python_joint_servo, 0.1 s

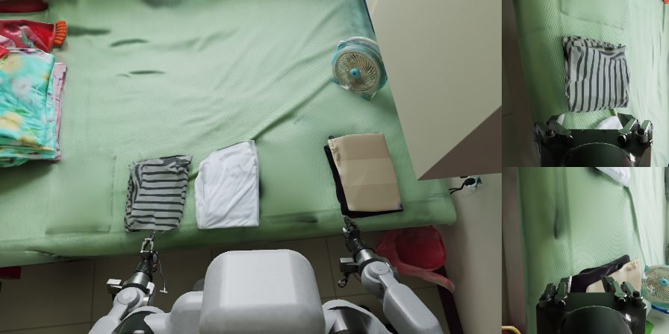R joints -108 31 29 110 -35 -12 -4, 357 -369 131, 74 9 -66, 66 3 75, 49. L joints 116 -45 -32 -123 -130 -18 -12, 302 323 150, 74 -2 -67, 67 -3 74, 87. Camera 24 -25 1504, 38 0 -92, -3 -100 -1
right.servo_j([-1.889, 0.546, 0.513, 1.914, -0.604, -0.212, -0.075])
right.gripper.move(0.049)
left.servo_j([2.027, -0.779, -0.565, -2.138, -2.276, -0.320, -0.209])
left.gripper.move(0.087)

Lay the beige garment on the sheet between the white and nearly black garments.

right.servo_j([-1.951, 0.503, 0.611, 1.881, -0.547, -0.169, -0.089])
right.gripper.move(0.050)
